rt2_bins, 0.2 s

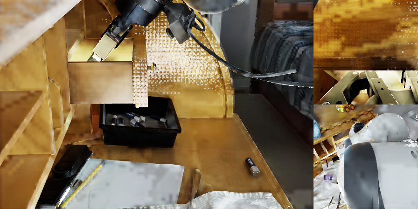R 751 -116 203, 63 1 -77, -13 99 -9, 28. Camera 440 544 396, 26 -89 -37, -96 -28 0

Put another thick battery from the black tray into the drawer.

0 128 128 128 128 128 128 168
